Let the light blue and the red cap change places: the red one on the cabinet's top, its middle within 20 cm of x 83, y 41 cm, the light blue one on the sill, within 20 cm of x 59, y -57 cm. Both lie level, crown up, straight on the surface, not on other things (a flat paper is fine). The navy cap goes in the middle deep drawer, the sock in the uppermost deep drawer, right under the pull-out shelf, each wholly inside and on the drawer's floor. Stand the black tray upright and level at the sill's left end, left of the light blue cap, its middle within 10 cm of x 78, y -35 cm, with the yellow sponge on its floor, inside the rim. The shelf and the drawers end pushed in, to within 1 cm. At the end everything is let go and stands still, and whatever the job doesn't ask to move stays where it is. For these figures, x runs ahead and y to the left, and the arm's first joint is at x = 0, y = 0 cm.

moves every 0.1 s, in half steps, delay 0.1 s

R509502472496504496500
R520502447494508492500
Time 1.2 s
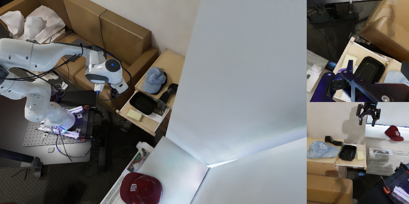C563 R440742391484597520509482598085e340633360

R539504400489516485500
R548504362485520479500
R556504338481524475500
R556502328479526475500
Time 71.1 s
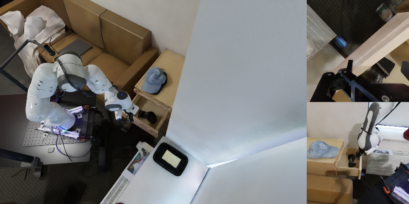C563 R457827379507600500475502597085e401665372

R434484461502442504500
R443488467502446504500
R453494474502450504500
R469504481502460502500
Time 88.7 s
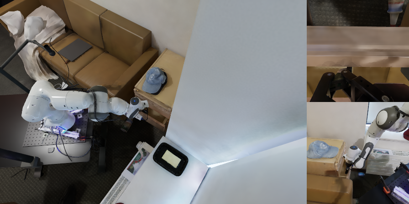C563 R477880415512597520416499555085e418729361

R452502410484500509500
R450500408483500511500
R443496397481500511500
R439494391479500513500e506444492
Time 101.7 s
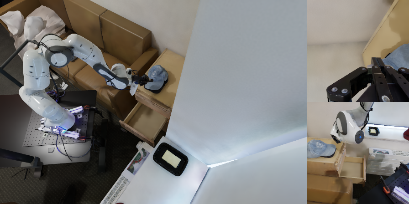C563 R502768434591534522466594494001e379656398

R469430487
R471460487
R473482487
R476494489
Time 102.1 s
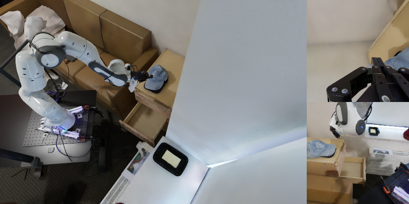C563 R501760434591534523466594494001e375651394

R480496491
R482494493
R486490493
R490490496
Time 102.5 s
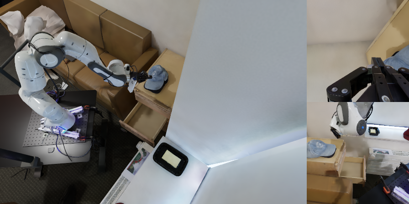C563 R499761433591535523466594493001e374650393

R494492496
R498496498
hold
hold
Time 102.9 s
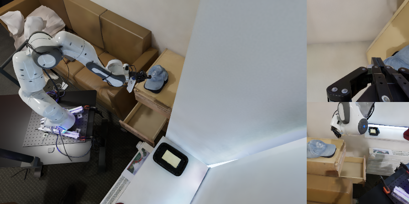C563 R498759432591535523466594492001e373649392

R502504502
R502504502
R504504502
R504504502
R504502502
R504502500
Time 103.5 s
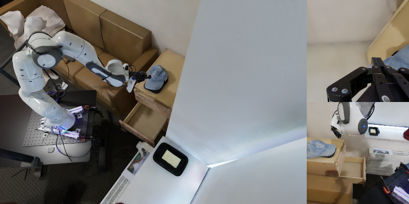C563 R498759433591535522466594493001e373649391

R504502500
R504504500
R490530496498502500514
R476558491498502500507
R455602484500502500520
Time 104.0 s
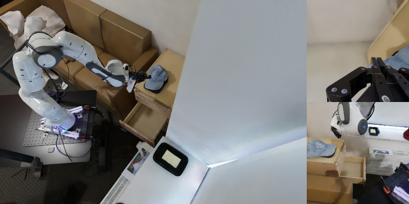C563 R498760432591535522466594493007e374650392

R437634477500502500510
R435654477502502500522
R441658479502500500512
R463642488504500500509
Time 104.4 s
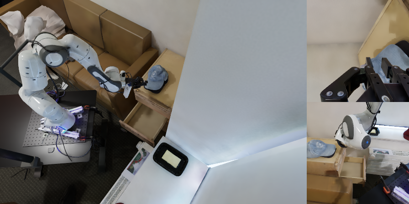C563 R489779429592535520466594491025e377655398

R480626497
R496596502
R508572506
R514542511
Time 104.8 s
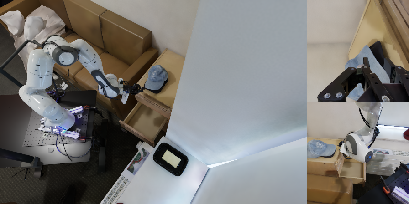C563 R483798427592535520467594490031e382665406

R516522511
R514508509
R512502509
R510502506
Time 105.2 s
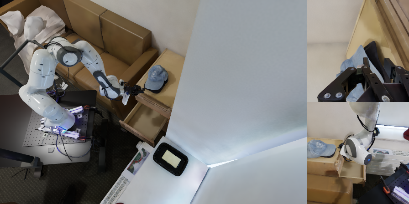C563 R484801427592535521467594490031e383669408

R510502506
R508504504
R506506502
R502506500
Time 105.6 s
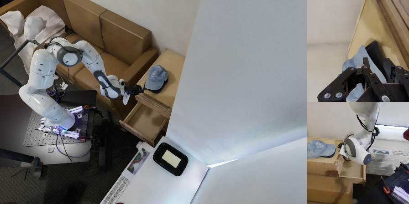C563 R485800428592534521467594493031e383669408

R500504500
hold
hold
hold
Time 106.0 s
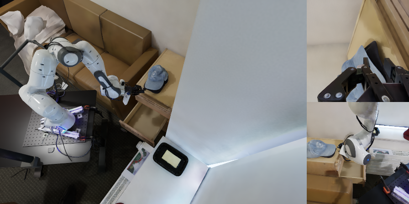C563 R486801428592534521467594493031e384670409

R520512507
R539526512
R553532514
R559538515
R555534517
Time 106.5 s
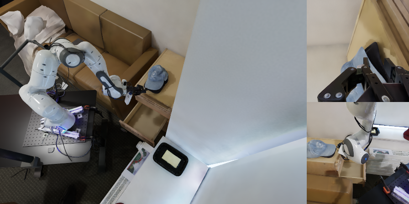C563 R491803429592534520466594494031e386673409

R551526516
R545518518e511538517
R543512516e507532516
R535506516
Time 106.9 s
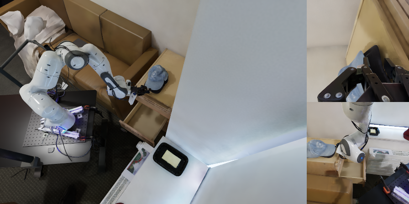C563 R497806430592534520466594494031e389678410

R529504513
R521504513
R516504511
R510502508498496500490
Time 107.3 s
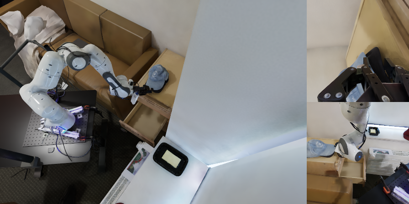C563 R502807431592535520466594494031e390681411

R508500506498496500490e487512519
R506498506498496500484e485510521
R504498506498496500492
R502494508498496500488
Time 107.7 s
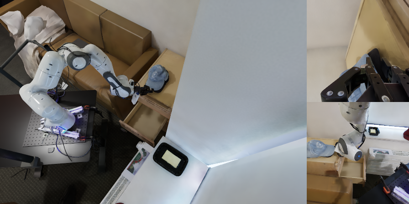C563 R502807431592535519465594494014e390681412

R502492508500496500495
R504482508500496498494
R504476508
R506462510e475482511
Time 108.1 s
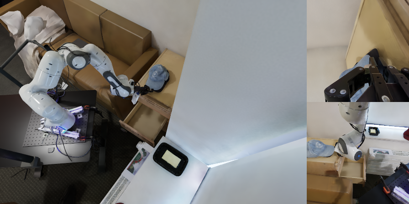C563 R503807431592535520466594494008e389682412

R505448512e472472509
R507424516498496500495
R509406520500496500495
R513384523500496500494
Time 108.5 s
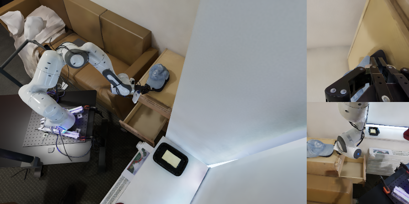C563 R504802432592535520466594494004e387680413

R517372521
R515360519
R513354517
R500500500500500500500
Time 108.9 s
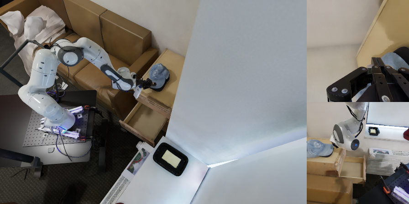C563 R509783436592534520466594495001e384672410

R500500500
R494528496
R498512500
R504496504
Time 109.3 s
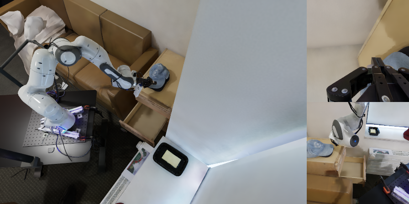C563 R509784435591536520464593495001e384670409

R504492506
R504494504
R500496502
hold
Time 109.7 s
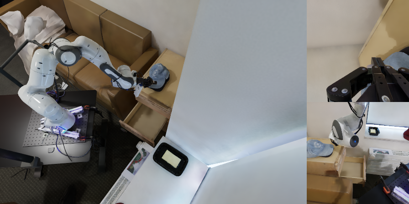C563 R509783436592535520466594495001e384670409

hold
hold
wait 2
R476514497500496494514
R452526494501490486511
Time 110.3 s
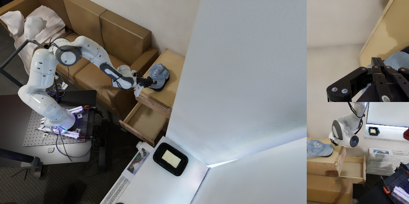C563 R509783436592534520466594495001e384670409

R430544489501484480522
R415558486501480478512
R425564486503484480515
R438564489503490484505
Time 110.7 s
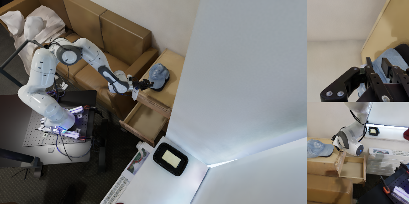C563 R501789435593524527476597495023e382672412

R460560492503494488506e488562551
R478556495503498488500e486570551
R490544494502500490500
R498534494500502490500
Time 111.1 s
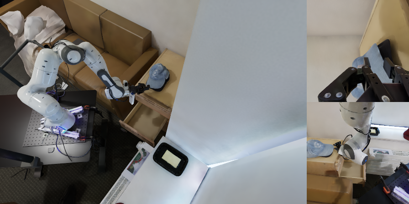C563 R494799434593518531482598496030e382680417

R506520494500502492500
R512510495500502494500e481538531
R512504497e481528527
R512498499
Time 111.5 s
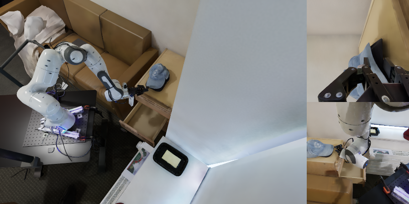C563 R493803433594515532485599497030e381685421

R510498498
R510498496
R510498492
R508500494
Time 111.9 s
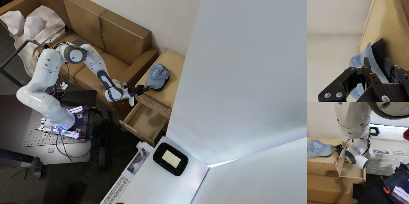C563 R493803434594514532486599497030e380687423

R504502498
R502504500
hold
hold
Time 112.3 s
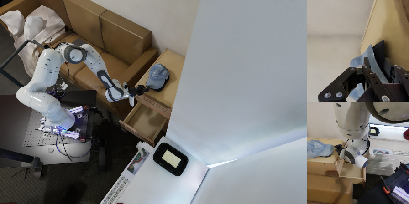C563 R494803433594514531486599496030e379688423

hold
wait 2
R514500505
R530502509
R539504514
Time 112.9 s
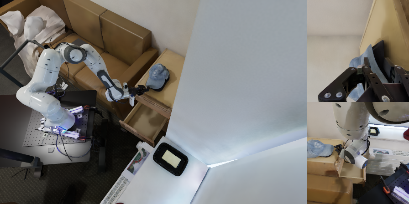C563 R495803434594515531486599496030e379688424

R545506514498502502500e506528506
R546508510e504530508
R544506510
R530506509
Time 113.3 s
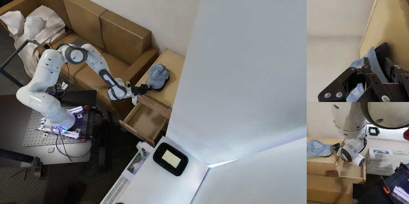C563 R501803435594516530485599496030e380690424

R526506509
R522506509e493526512
R524506507e493526514
R518504507
